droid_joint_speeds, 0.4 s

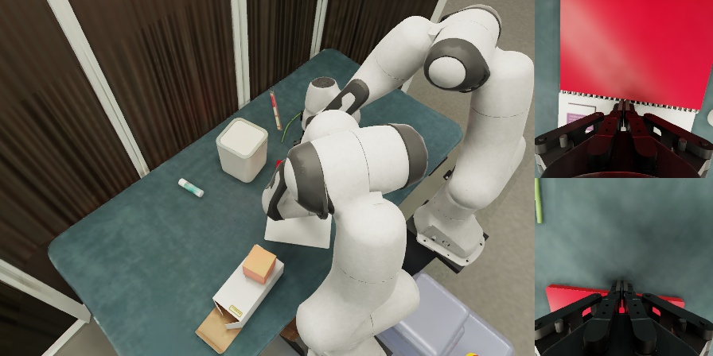R joints 5 21 8 -139 13 157 0, 455 -128 22, -8 13 -99, -71 -70 -3, 1. L joints -21 14 -9 -156 7 175 -37, 345 30 23, 5 -6 -100, -71 -71 1, 1. Camera 1 499 1107, 39 -36 -85, -68 -74 0

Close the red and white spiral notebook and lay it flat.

[0.01, -0.06, -0.01, -0.04, 0.00, -0.03, 0.08, 1.00, 0.41, -0.12, -0.39, -0.09, -0.15, 0.07, 0.28, 1.00]
